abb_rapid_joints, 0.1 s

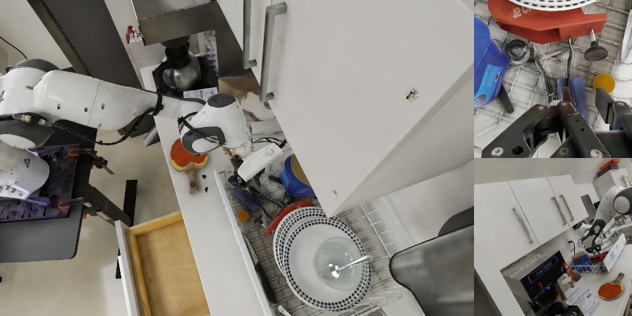R joints -8 51 2 -70 -29 134 -116, 815 -151 149, 25 -34 -91, -81 -58 -1, 34. Camera 739 -510 1071, 3 45 -89, 100 -8 -1
MoveAbsJ [-8.2,50.6,2.3,-69.7,-28.8,134.2,-115.9], vmax, fine, tool0;
g_MoveTo 33.5;

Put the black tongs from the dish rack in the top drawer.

MoveAbsJ [-7.8,53.3,1.7,-66.9,-30.3,134.7,-114.9], vmax, fine, tool0;
g_MoveTo 33.8;
